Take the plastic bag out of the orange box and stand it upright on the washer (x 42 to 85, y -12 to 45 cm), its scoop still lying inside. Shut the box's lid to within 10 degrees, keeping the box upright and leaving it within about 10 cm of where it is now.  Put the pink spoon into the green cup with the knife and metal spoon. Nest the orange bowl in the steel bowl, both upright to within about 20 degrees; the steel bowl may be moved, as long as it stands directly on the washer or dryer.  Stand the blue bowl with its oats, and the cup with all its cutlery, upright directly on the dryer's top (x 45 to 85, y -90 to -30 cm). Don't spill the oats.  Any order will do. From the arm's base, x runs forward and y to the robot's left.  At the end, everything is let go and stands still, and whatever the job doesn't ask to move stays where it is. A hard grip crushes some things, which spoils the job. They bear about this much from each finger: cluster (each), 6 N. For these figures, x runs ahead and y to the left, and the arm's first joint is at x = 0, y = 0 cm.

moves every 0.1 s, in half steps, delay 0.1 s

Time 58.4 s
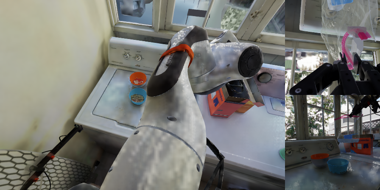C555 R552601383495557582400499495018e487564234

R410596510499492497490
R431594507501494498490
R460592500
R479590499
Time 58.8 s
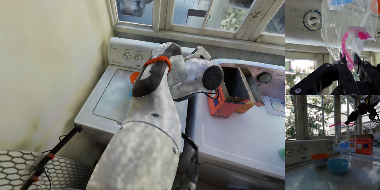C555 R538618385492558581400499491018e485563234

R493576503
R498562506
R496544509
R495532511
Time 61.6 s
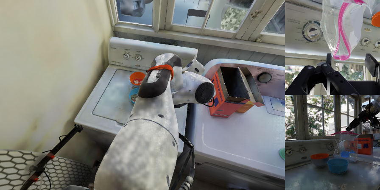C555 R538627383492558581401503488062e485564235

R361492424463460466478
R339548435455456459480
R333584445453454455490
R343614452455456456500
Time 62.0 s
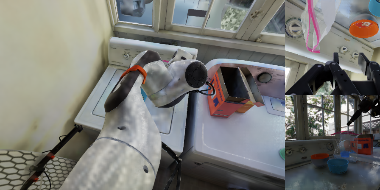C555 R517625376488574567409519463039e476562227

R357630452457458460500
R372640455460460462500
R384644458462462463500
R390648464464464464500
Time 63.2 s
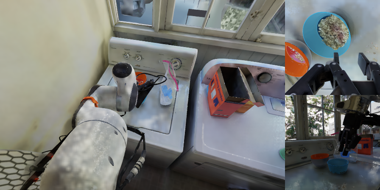C555 R480661369500594534441527424039e475563234

R505504492
R503502492
R500502493
R500500493
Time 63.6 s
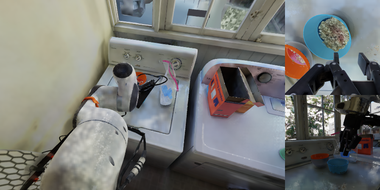C555 R481662368500594534440527425039e475563234

R501498496
R502498497
hold
hold
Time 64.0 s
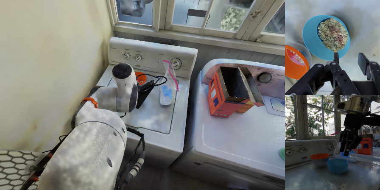C555 R481662368501594534440528425039e475563234

hold
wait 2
R499526502
R499552502
R498570503
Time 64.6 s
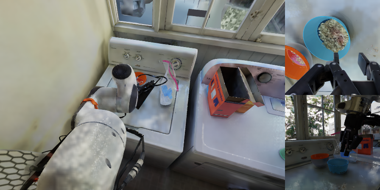C555 R482663367502594534440529425039e475563234

R495578508
R493572514498498506500
R493564522498498506500
R494558524498498506500
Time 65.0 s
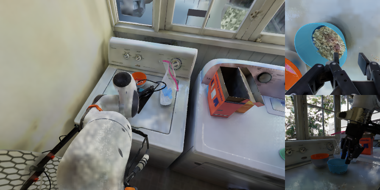C555 R482673367503594534440529425039e479564238

R494556527
R495542523499500504460
R496526521499500504460
R498514518499500504463
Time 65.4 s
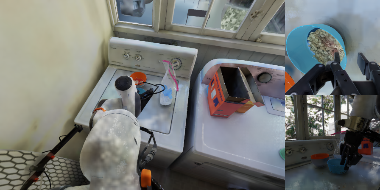C555 R481679368502594534440529425032e483565242

R499506516499500504473
R499502516499500504482
R500502514498500503492
R498504513
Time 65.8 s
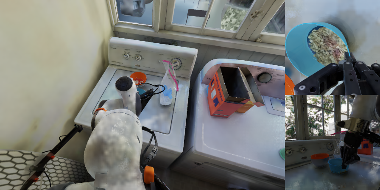C555 R481680369502594534440528425003e484566243

R498504511
R497464505
R496424499
R495426497
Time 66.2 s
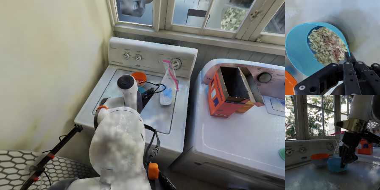C555 R482679371500594534439527426003e485566244

R497440491
R494464484
R493484478
R494492480
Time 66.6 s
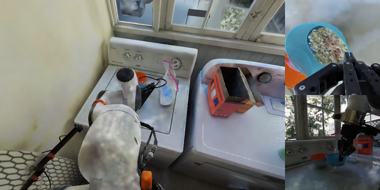C555 R482671373500594534439528426003e483565242

R494494480
R497492483
R498494484
R502498487
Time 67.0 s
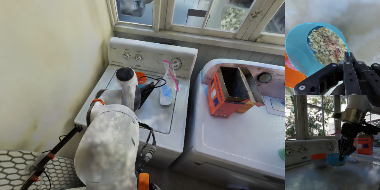C555 R481670372500594533440526425003e482565241

R504502491
R506502494
R506502499
R503502502
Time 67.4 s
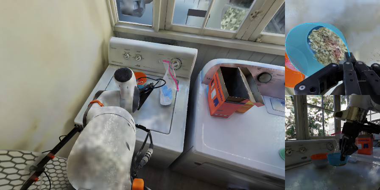C555 R481670370501594533440527425003e480564239

R501500506
R498500506
R497500505
R497500505
R498500506
R499500504
R499500504
R499500504
R511496454502512501496
R523492403502526501496
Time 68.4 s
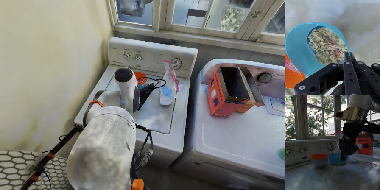C555 R481670369500594533439526425003e479564238

R544486356502538497496
R565478327503544492496
R588472321503548488496
R602470323503548488496
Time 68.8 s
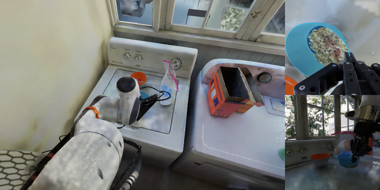C555 R486671354502595532427523436003e470563227

R621476340501548491497
R632482360501548496496
R644488393501546498496
R652496420500544500496
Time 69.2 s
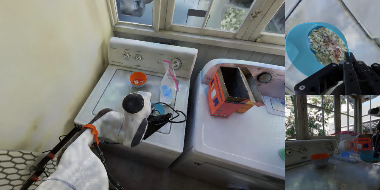C555 R505668334514594531416528454003e457565212

R661502443499540502496
R668506459499534502497
R670510470499530502496
R671512483499526502496
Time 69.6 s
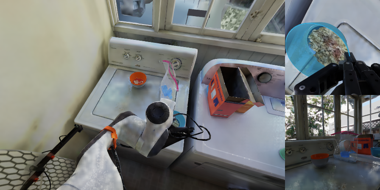C555 R529667323520594528408528472003e457565213

R669512491499520502496
R668514495498516503496
R665516496498512503497
R668518495499510502497
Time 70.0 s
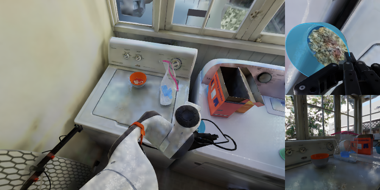C555 R556668318524594525405528485003e469562221

R669520493499506502497
R669522491
R670524489499502502497
R671524487
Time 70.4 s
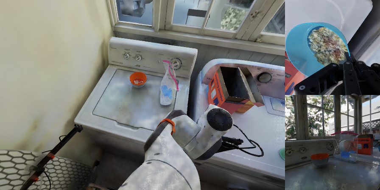C555 R579670314524594524404527489003e483563227

R660526490
R649526492497500501497
R616540497
R591550500
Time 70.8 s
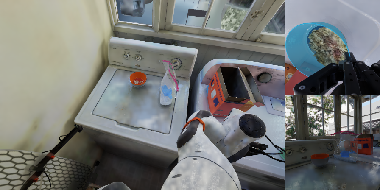C555 R598672311524594525404527491003e496565231

R555558503
R534560506
R520554506
R514548504
